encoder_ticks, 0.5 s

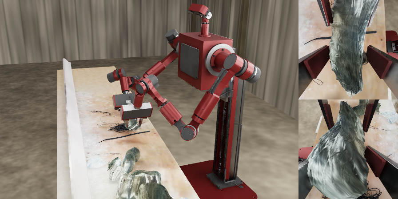R joints 145 -92 -119 -73 58 94 -43, 457 30 113, 3 64 -76, 100 -4 1, 62. L joints -120 -95 130 -107 -40 106 31, 460 95 112, -1 -50 -87, -100 4 -1, 67. Camera 942 1678 855, -32 -88 -34, -94 34 0
3701,997,694,1213,2704,3122,1558,62,686,968,3527,835,1593,3258,2400,67

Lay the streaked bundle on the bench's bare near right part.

3701,996,694,1213,2704,3122,1558,21,686,968,3527,835,1593,3258,2400,33
